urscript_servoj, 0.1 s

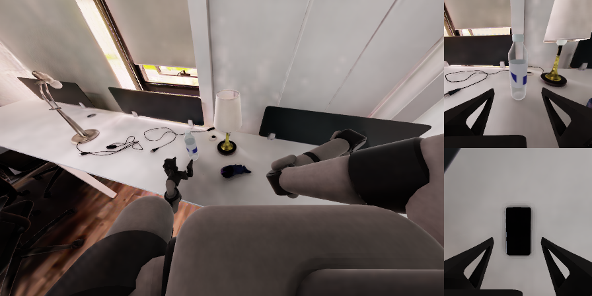R joints -20 -26 65 -111 -34 82 -3, 410 -464 106, 16 -35 -92, -92 -39 -1, 88. L joints 42 24 15 -125 19 -10 -16, 464 266 116, 99 -16 1, -16 -99 0, 89. Torso joints 640. Base. Camera 60 61 624, 70 0 -72, 0 -100 -1
servoj([-0.3440, -0.4451, 1.1284, -1.9403, -0.5938, 1.4242, -0.0485]) # right
rq_move(5) # right
servoj([0.7372, 0.4232, 0.2582, -2.1861, 0.3264, -0.1766, -0.2820]) # left
rq_move(4) # left
set_torso([0.640])
set_base([0.000, 0.000, 0.0000])

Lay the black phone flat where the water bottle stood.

servoj([-0.3403, -0.4453, 1.1284, -1.9403, -0.5949, 1.4263, -0.0495]) # right
rq_move(0) # right
rq_move(0) # left
set_base([0.000, 0.000, -0.0001])
